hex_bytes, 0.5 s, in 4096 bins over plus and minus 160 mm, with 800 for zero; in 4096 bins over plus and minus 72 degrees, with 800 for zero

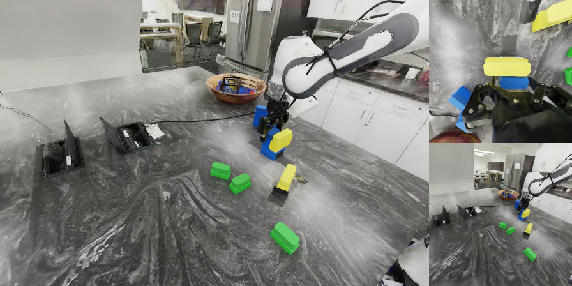R 228 424 644, -1 100 0, -76 0 -65, 88. Camera 488, 2 58 82, 100 -4 0

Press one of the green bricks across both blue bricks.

919BE762A8067FC83C014
